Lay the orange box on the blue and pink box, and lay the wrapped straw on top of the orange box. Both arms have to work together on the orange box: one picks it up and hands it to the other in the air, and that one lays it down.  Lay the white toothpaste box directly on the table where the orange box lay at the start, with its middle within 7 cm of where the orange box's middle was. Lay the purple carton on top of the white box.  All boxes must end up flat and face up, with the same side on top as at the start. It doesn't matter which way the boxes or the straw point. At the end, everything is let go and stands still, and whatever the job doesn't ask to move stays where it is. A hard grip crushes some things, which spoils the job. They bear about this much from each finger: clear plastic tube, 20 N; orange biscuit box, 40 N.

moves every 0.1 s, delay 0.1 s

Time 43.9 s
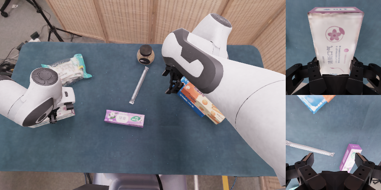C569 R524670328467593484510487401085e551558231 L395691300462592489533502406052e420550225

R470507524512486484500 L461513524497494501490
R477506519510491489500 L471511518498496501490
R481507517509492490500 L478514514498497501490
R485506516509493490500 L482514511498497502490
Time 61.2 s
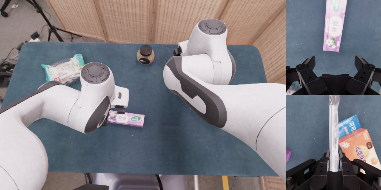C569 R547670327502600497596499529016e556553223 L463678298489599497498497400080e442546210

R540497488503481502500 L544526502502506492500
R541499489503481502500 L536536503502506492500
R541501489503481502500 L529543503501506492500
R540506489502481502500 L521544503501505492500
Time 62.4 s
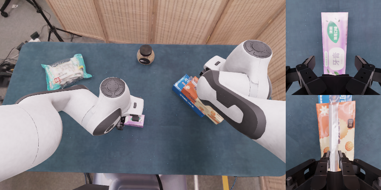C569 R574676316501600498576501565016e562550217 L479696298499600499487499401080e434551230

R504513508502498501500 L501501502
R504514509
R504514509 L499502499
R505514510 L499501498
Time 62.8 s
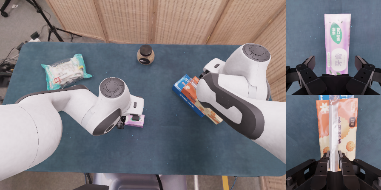C569 R575678315501600498575501566016e562551218 L479696299500600500487500401080e434551231

R505511510 L499501498
R505508510
R504506510
R504504510
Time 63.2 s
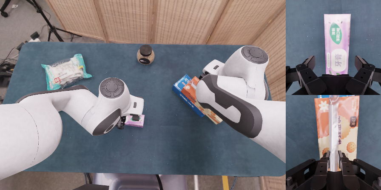C569 R575680315501600498575501566016e562551219 L479696299500600500487500401080e434551231

R503504509
R501502507
R499501506
R498500505
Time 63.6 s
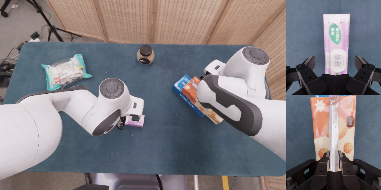C569 R576682316501600499575500566016e563552220 L479696298500600500487500401080e434551231

R498499503
R498499501
hold
hold
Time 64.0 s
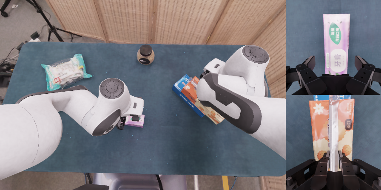C569 R576681318500600500575500566016e563552221 L479696298500600500487500401080e434551231

hold
hold
hold
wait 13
R500500500500499500526 L500505501
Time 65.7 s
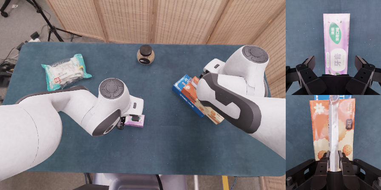C569 R576682318500600499575500566016e563552221 L479696298500600500487500401080e434551231

R500501500500499500526 L500510501
R500501500500499500523 L500516501
R500501500500499500514 L501522501
R500497500500499500506 L502526501
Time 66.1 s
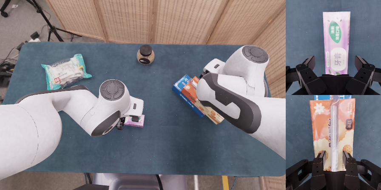C569 R576682318500600499575500566039e563552221 L478697299499600502486501401080e433552232

R500492500 L504529500
R500482500 L505528501
R500472500 L506526502
R500462500 L506519504498499499460
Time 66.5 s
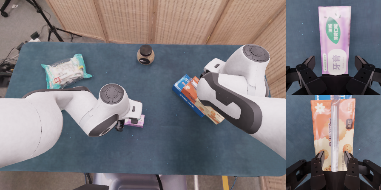C569 R576680317500600499574501567042e563552220 L478703298500600501486501401080e432554236

R499456499 L506514506499499500460
R499454497 L505509507499500500460
R498454495 L504507507499500500460
R498457491 L504506506499500500460
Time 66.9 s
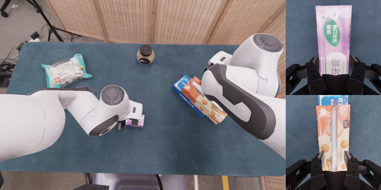C569 R576668317500600499574500567042e561549214 L478706297500600501487501401055e432556239

R497459487 L503507505499500500460
R497469482 L503508505499500500460
R496478478 L503508505499500500460
R497489482 L503502505499500500460
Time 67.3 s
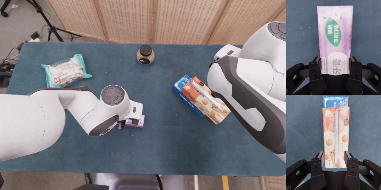C569 R575656314500600499574501567042e559547206 L478705298500600501487501401048e432556239

R498497486 L503497505
R499501491 L502484505
R499502494 L500471505
R500501496 L492459505499499501490
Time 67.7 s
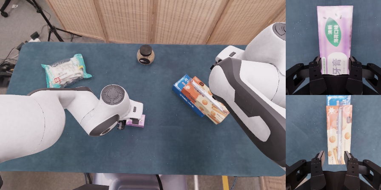C569 R575654311500600499574501567042e558546202 L480704298501600501487501401048e432555238

R500500497 L483453504
L472454502499498503490
L465457500499497504490
L458465498499496503490
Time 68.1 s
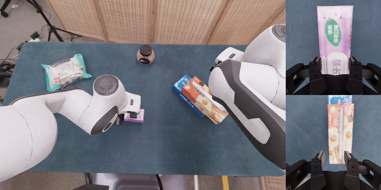C569 R575654310500600499574501567042e558546201 L477692301503600501491501400048e434550227

L455471498499496503490
R500501502 L453480498499495502490
R500501502 L453485499498495502490
R501501502 L453491500498495501490
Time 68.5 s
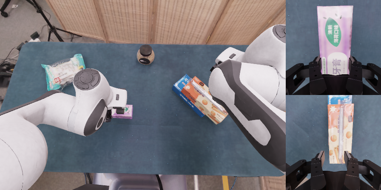C569 R575654310500600499574500567042e558545201 L463685302500600502497502400048e439546215

L454494502498494499490
L455496502498494498490
L456497502498494498490
L456497503498494498490
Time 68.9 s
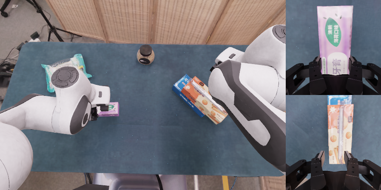C569 R575654310500600500574500567042e558545201 L448684303499600502505502400048e438546213

L457496504498494498490
L457496504498494498490
L457496505498495498490
L457497506498495499490
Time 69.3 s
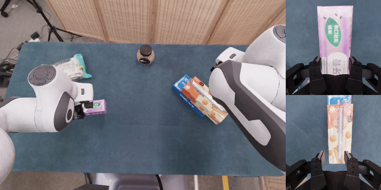C569 R575654310500600500574500567042e558545201 L433683304499600502514502401048e436546213

L457497507498495499490
L457497508498495498490
L457498510498495498490
L457500511498495497490
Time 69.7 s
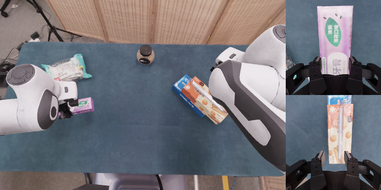C569 R575654310500600500574500567042e558545201 L419683304498600502522503403048e433546213

L456501511497495497490
L456502511497495497490
L455502512497495497490
L455504512497495497490
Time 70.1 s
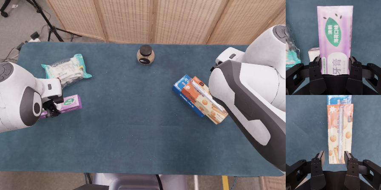C569 R575654310500600500574500567042e558545201 L405682305497600503530503405048e428546216

L455505512497495497490
L457510511497495497490
L460514511497496497490
L472513510497497497490
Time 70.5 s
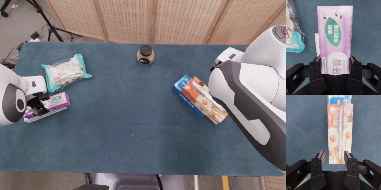C569 R575654310500600500574500567042e558545201 L391683307497600502536503407048e422548219

L478516510497497497490
L484517510498498497490
L485518509498498498490e483511520
L487516509e486510518
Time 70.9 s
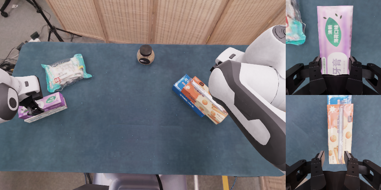C569 R575654310500600500574500567042e558545201 L384687308499600501539501408048e416550222

L491515509
L495514510
L497513510
L497513510
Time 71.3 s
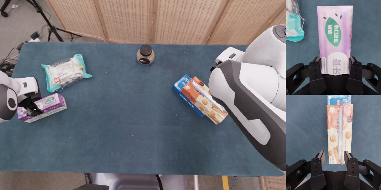C569 R575654310500600500574500567042e558545201 L382691307500600500541500409048e413551225

L497513510
L497514510
L497511509
L497509509
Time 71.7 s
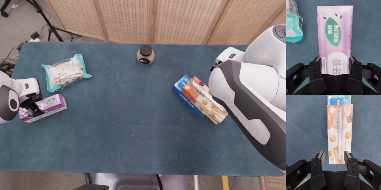C569 R575654310500600500574500567042e558546201 L382693308500600500540500408048e411552227

L497506509
L498504509
L498503509
L498503509
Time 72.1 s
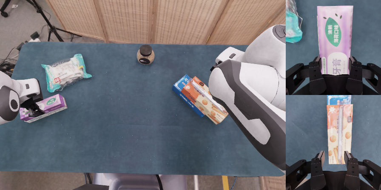C569 R575654310500600500574500567042e558546201 L381694308500600500540500408048e411553228

L499504507
L499503505
L499502502
hold
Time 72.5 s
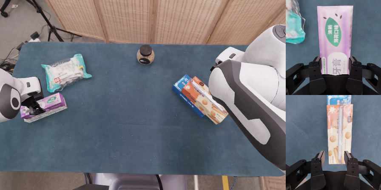C569 R575654310500600500574500567042e558546201 L381695310500600500540500408048e410554229

hold
hold
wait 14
L500502498500499500537
L500504498500499500537
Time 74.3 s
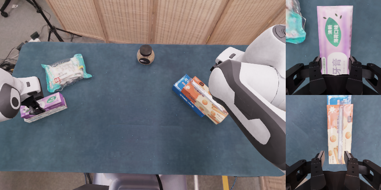C569 R575654310500600500574500567042e558546201 L381695310500600500540500408048e410554229

L500504498500499500537
L501504499500499500530
L501498500500499500521
L501493501500500500513
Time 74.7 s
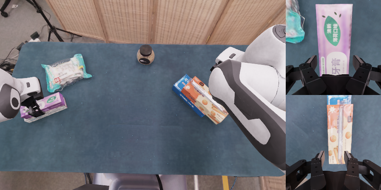C569 R575654310500600499574500567042e558546201 L381696310500600500540499408077e410554229

L501482501
L501471502
L502460502
L504453501
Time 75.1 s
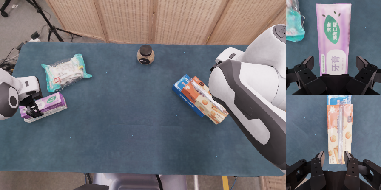C569 R575654310500600500574500567042e558546201 L380693309500600498541498409085e411553228

L505450499
L506451496
L508453491
L509456487
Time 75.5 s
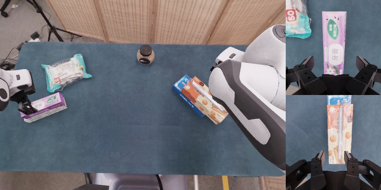C569 R575654310500600500574500567042e558546201 L380680309499600498541499409085e418549221

L510468486
L510479486
L510489486
L510494487
